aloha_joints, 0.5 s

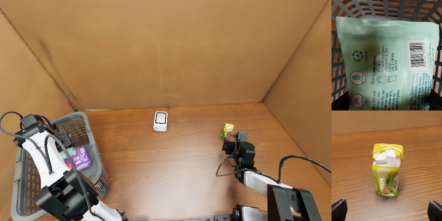R joints -11 77 19 33 1 1, 359 -326 133, 90 -20 -39, -21 -98 1, 80. L joints 44 104 106 -70 1 8, 308 533 246, 30 26 -92, 58 -82 -4, 63. Camera -40 59 851, 67 -2 -74, -5 -100 -2
[0.763, 1.811, 1.857, -1.223, 0.015, 0.141, 0.62, -0.198, 1.341, 0.337, 0.572, 0.021, 0.023, 0.79]

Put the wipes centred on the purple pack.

[0.800, 2.016, 1.688, -0.967, 0.083, 0.262, 0.58, -0.198, 1.341, 0.337, 0.572, 0.021, 0.023, 0.79]
